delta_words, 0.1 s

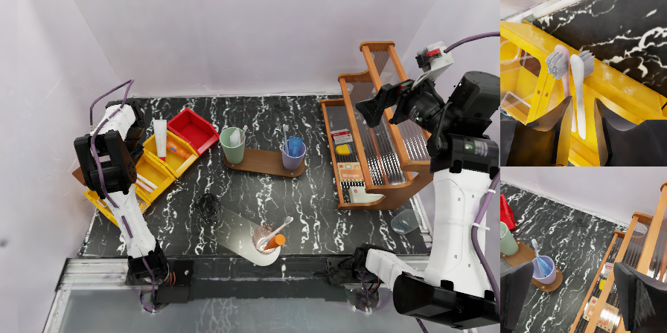R 289 441 448, -43 18 89, 90 0 43, 90. L -451 778 468, -57 78 -24, 20 41 89, 18. Camera 849, -2 86 51, 100 2 0

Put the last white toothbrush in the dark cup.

R right 0 tipaway 0 open 1 L left 1 down 1 tipaway 0 close 6
